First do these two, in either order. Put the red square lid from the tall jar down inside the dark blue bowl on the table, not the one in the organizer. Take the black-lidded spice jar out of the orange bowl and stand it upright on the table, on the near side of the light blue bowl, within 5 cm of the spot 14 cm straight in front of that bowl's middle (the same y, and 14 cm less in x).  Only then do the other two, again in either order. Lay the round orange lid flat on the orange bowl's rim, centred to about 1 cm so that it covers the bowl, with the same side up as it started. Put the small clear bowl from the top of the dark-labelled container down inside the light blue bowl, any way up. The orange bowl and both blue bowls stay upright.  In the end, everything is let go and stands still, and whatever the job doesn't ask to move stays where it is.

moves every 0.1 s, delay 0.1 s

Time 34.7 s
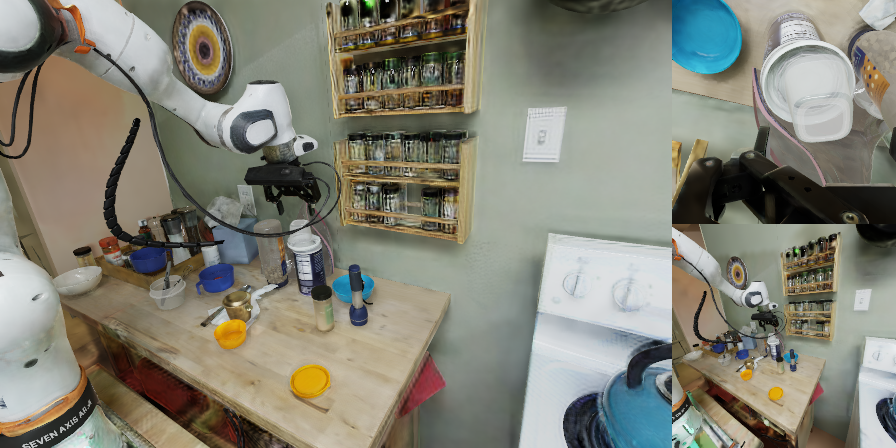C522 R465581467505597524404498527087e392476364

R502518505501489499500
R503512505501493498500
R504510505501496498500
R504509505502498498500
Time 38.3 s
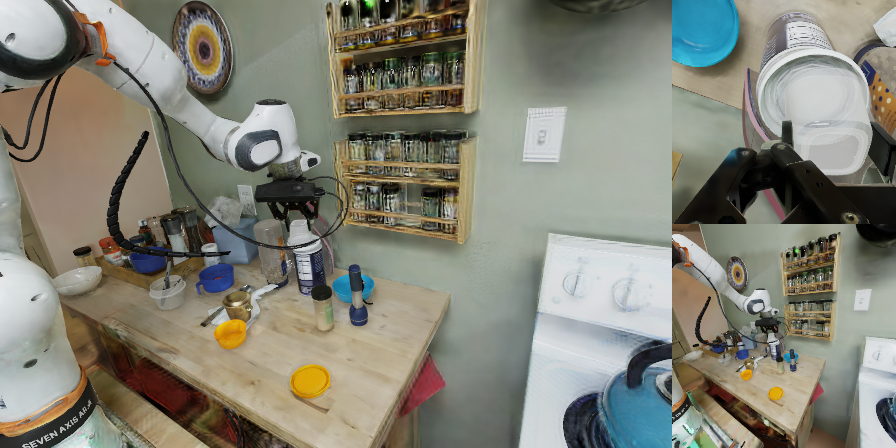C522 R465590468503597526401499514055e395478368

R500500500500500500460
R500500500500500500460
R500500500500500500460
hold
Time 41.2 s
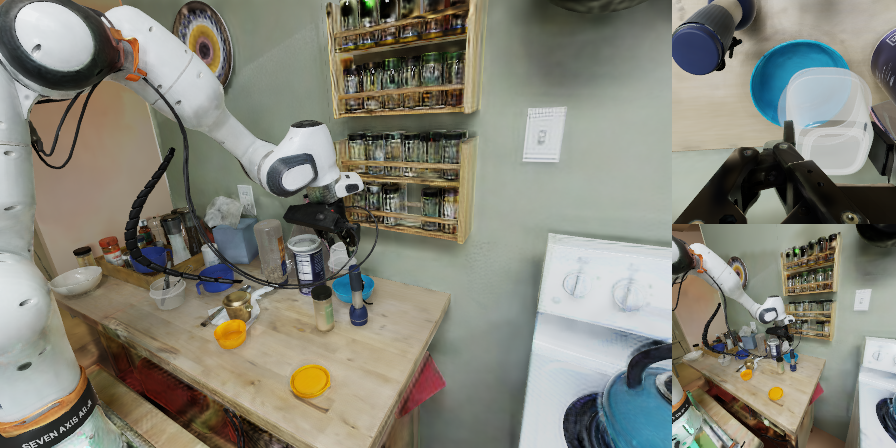C522 R494603450514597522420498560054e405483372

R516519509499506499490
R514515509499505499490
R512513509500504499490
R511513509500504498490
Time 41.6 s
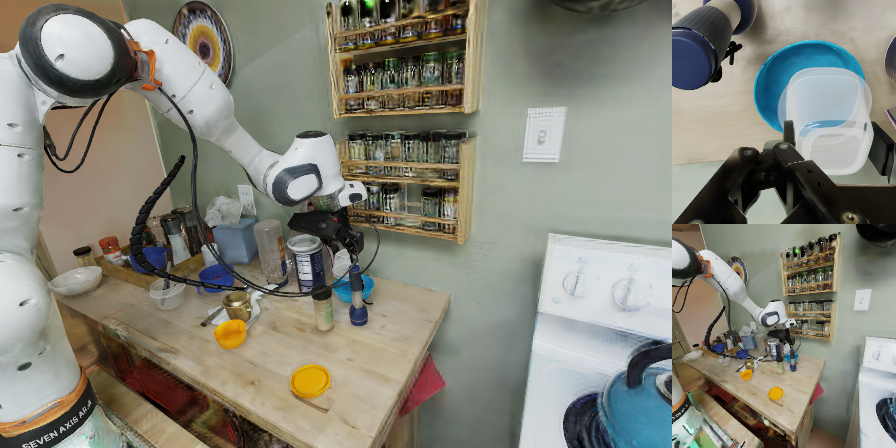C522 R496608450514597520423498564054e408485376

R511514509500504498490
R510515509499504499490
R509515509499504499490
R509512508499503499490
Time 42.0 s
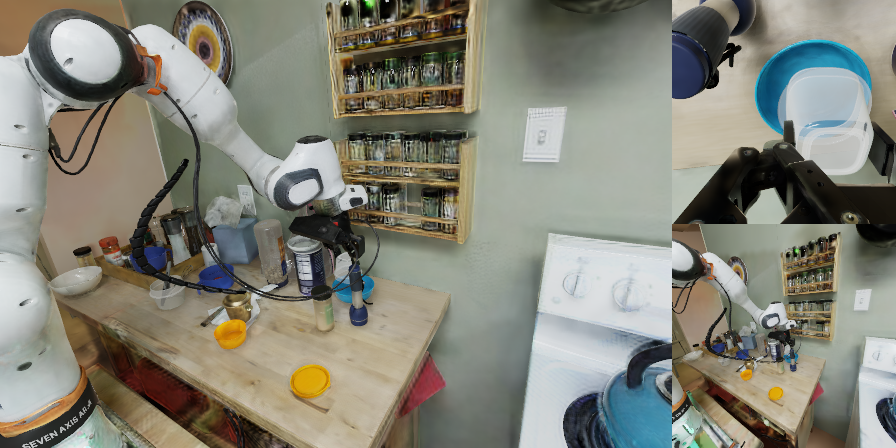C522 R497611451515597520425498566054e409486377

R509509508
R509506507
R509505507
R508504507
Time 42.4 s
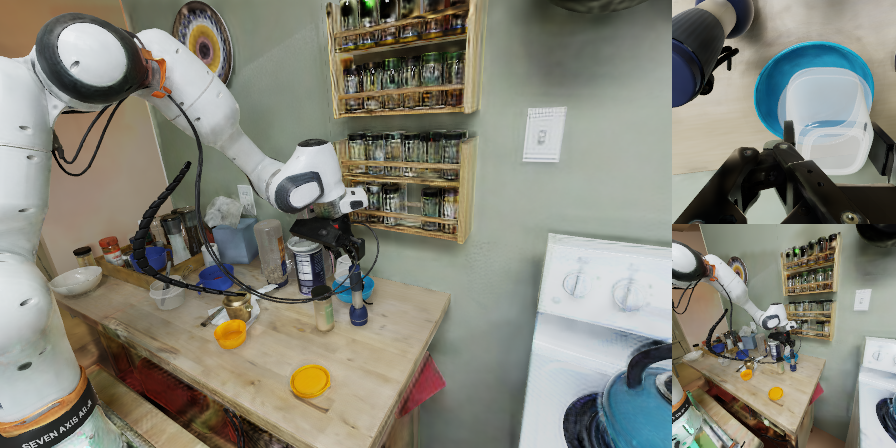C522 R497612451515597520425498566054e410487378

R507505507
R505504505
R503503502
R502501500
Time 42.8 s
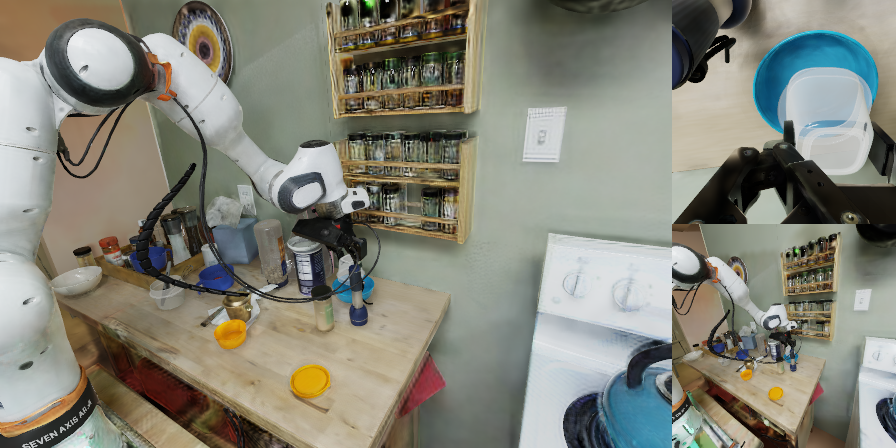C522 R499613453516597520426499567054e410489380

R501499498
R500498498
R499498498
R498499498
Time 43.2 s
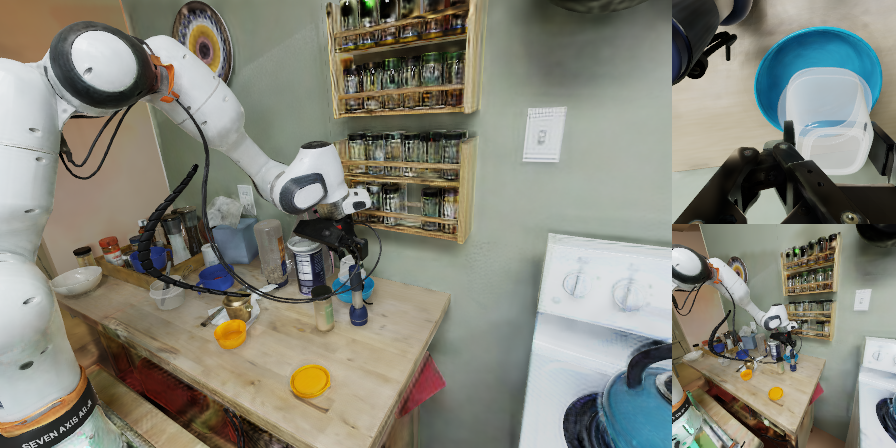C522 R499614453517597519426499568054e411489380

R498499498
R498499498
R498499498
R498499498
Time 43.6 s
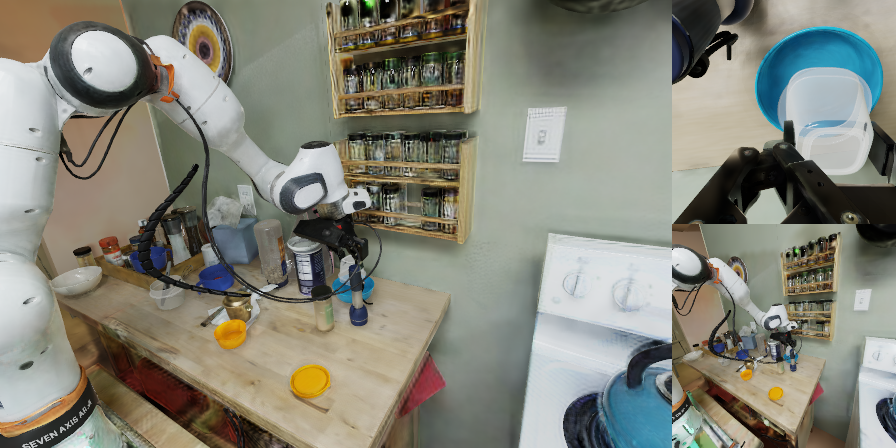C522 R499614453517597519426500567054e411489380

R498499498
R498499498
R498499498
R498499498
R498499498
R498499499
R499499499
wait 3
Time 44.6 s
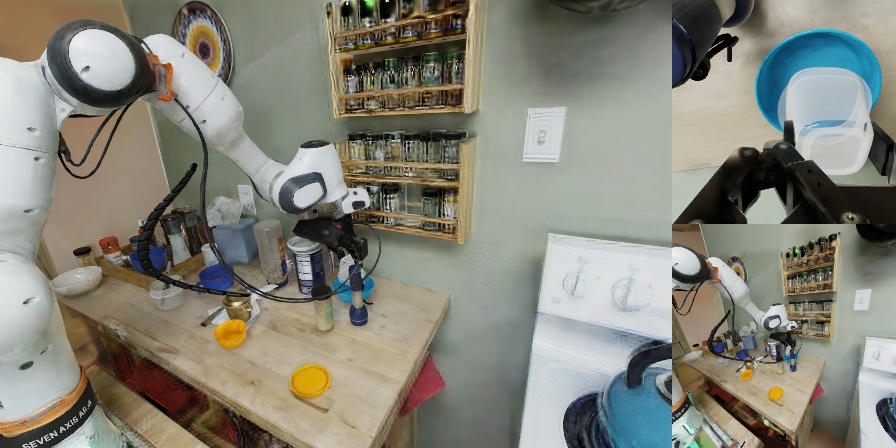C522 R499613453517597519426500567054e410489380

hold
R500509500
R501517500
R501517500
R503521502
R504522504
R505522505
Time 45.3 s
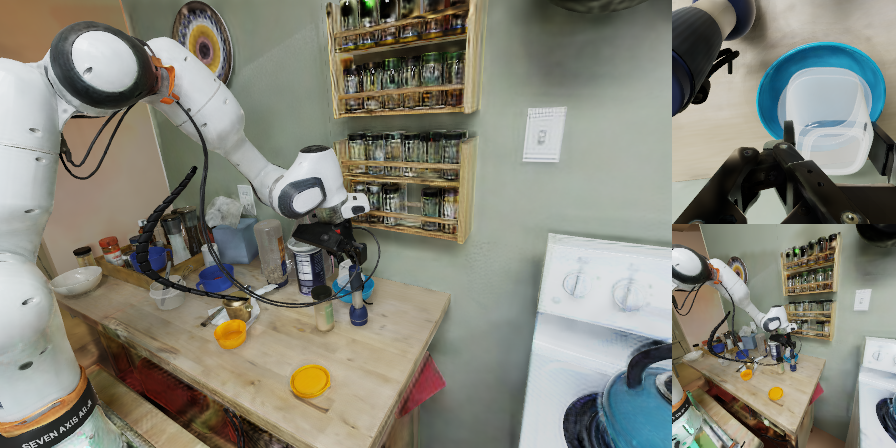C522 R498617451516597518426500568054e411489381

R505521505
R505519506
R505517506
R505516506
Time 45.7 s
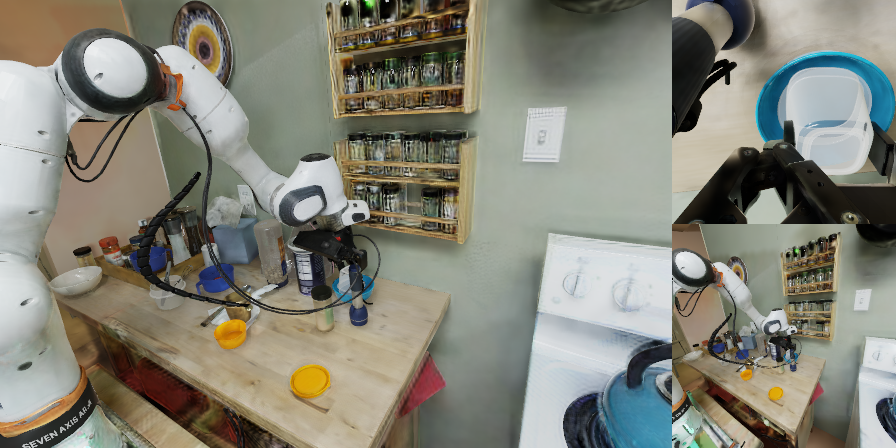C522 R498621451517597518426500568054e413491382

R505516507
R505514507
R505512507
R505509507
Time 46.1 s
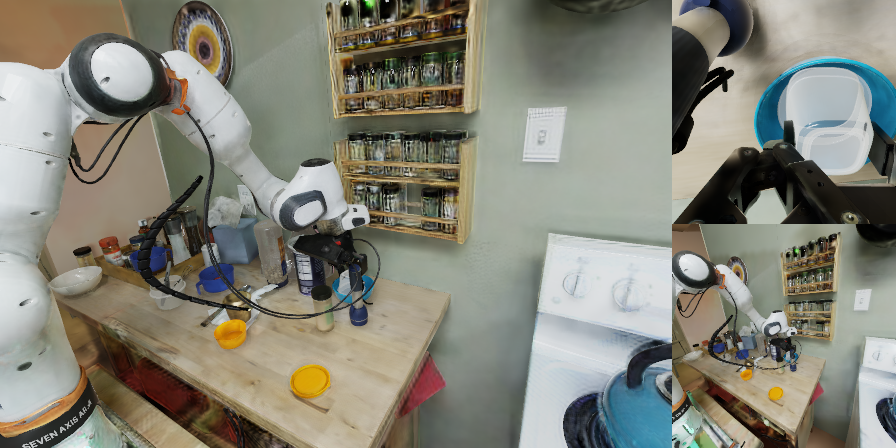C522 R498624451517597517426500568054e414492383

R505507507
R505506507
R505506507
R505506506
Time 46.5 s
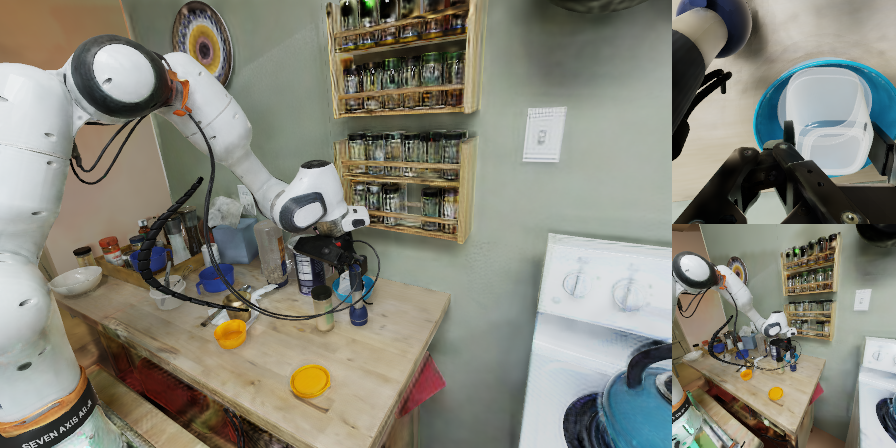C522 R498624451517597518427500568054e414493383

R505505505
R504503504
R503501503
hold
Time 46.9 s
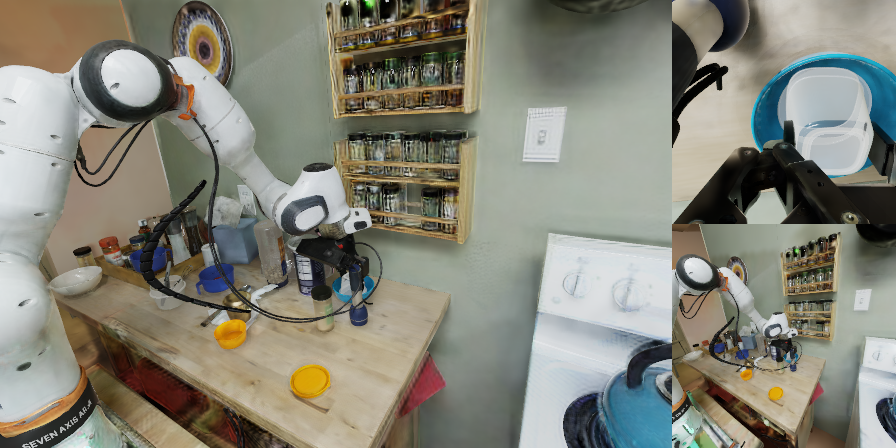C522 R499626452517597519426500567054e415494384

hold
R499498499
R498499499
R498499499
R498499499
R498499499
R498499499
R498499498
R498499498
R498499499
R498499498
R498499498
R498499499
R498499498
R498499498
R498498498500500500514
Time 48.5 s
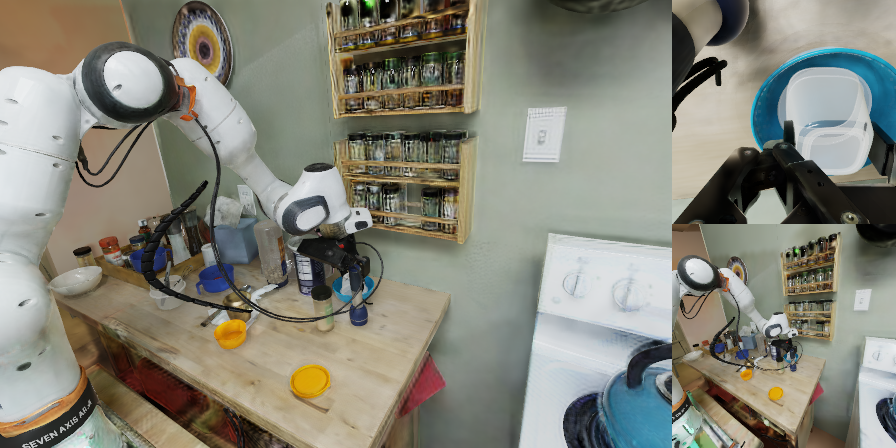C522 R500626453517597519426500567054e415495385

R499498499500500500514
R499498499500500500514
R499498500500500500509
R499486499
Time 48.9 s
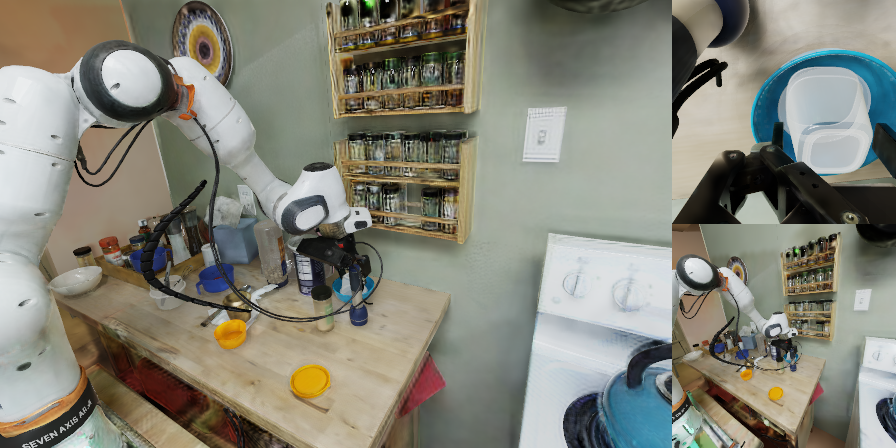C522 R499626452517597519426499567067e415494384

R500474499500501501500
R500454495499504502500
R501437491498507503500
R502430482497509503500
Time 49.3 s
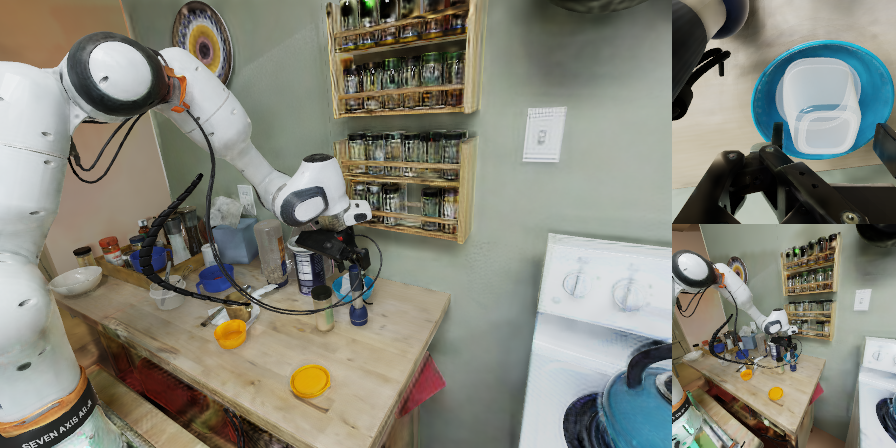C522 R499619452516597520427498568068e413491381

R502429476496510503500
R503439465496510503519
R503450456495511503519
R502468450495510502516
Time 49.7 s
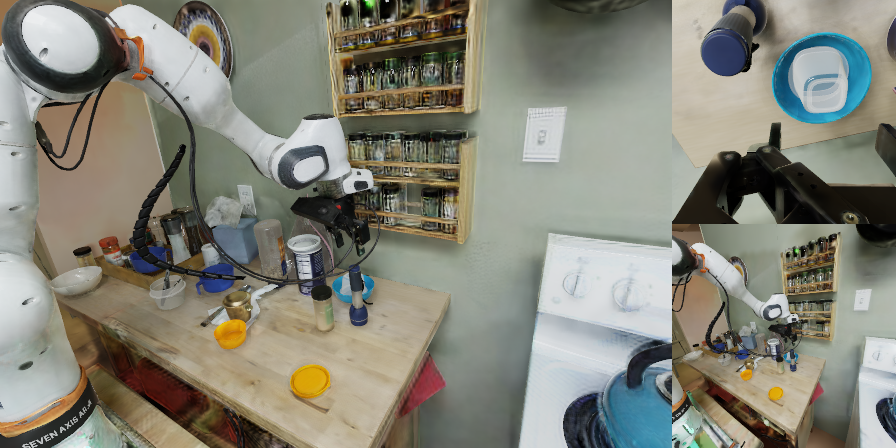C522 R499598446513598517432496574075e406483372

R501482447495510502507
R499490448496509502500
R499499448496509502500
R499503448496508502500
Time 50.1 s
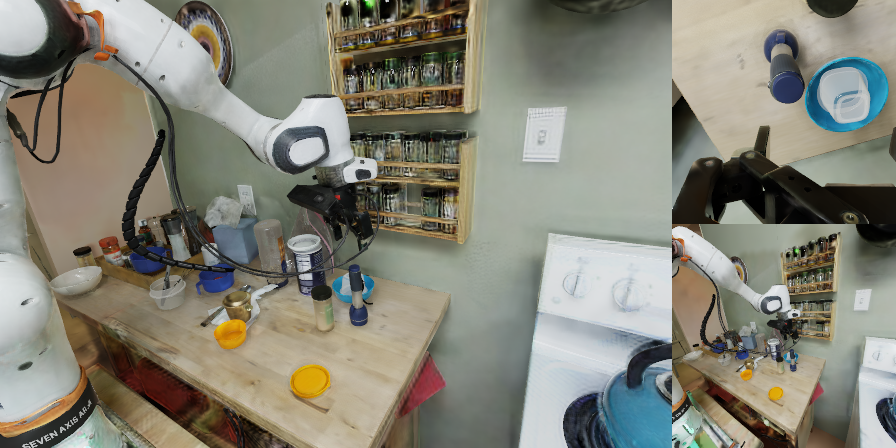C522 R500591431511598514439495579087e401479364

R498506447496508502500
R499505460496507501500
R498508461496506500500
R497512461496507500500
